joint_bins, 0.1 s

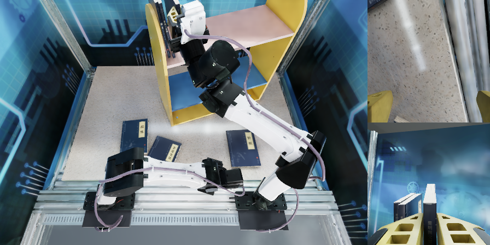R joints 50 94 99 25 25 -20, 363 17 578, 83 35 43, 33 -94 11, 10. L joints -85 116 84 -49 -21 24, 96 -102 61, 37 -12 -92, -88 28 -39, 79. Camera -114 0 849, 50 0 -86, 0 -100 -1

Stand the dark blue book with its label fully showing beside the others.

128 130 128 129 129 127 0 128 128 128 128 128 128 218
